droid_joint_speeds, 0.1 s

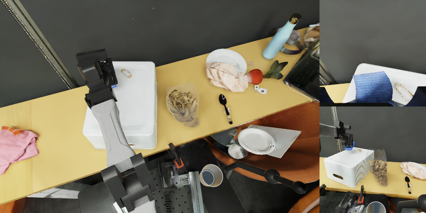R joints 16 132 122 -15 12 5, 630 151 212, 90 5 -43, 6 -100 2, 48. Camera 150 0 827, 45 -7 -89, -15 -99 0

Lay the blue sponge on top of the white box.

[-0.01, -0.01, 0.00, -0.03, -0.05, -0.03, 0.38]
